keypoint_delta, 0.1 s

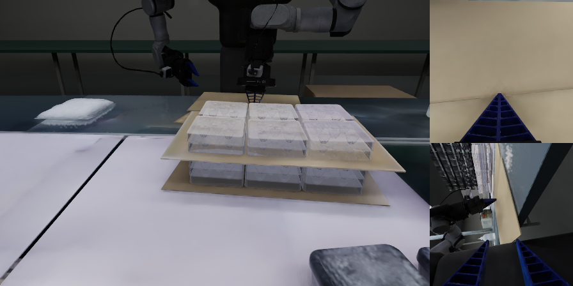R -79 247 1168, 50 18 -85, -8 98 16, 45. L 126 282 856, -8 95 -31, -97 0 26, 1. Camera 298, 0 42 91, 100 1 0

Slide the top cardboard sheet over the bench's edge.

R500500500500504501501496499 L502500507496500502504500500
